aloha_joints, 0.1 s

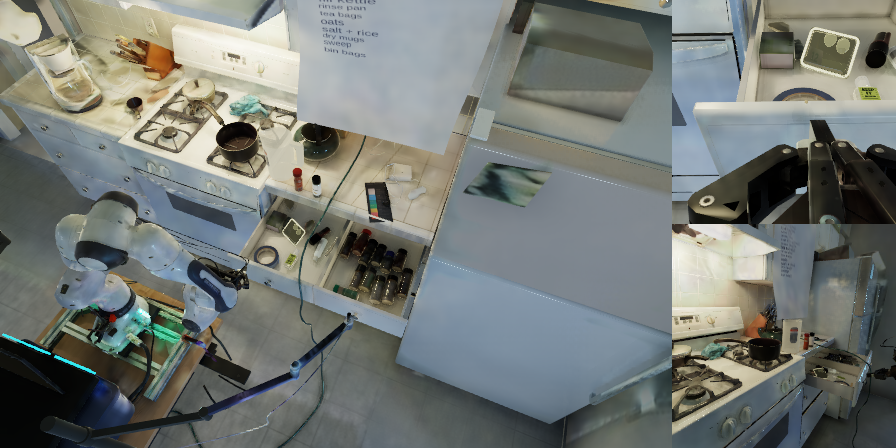R joints -79 20 7 -150 102 120 12, 312 -322 145, 90 3 -43, 2 -100 -2, 0. Camera -294 -975 1638, 52 22 -82, 39 -92 0
[-1.380, 0.346, 0.131, -2.626, 1.772, 2.088, 0.211, 0.00]

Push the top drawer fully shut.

[-1.381, 0.523, 0.124, -2.533, 1.823, 2.076, 0.084, 0.00]
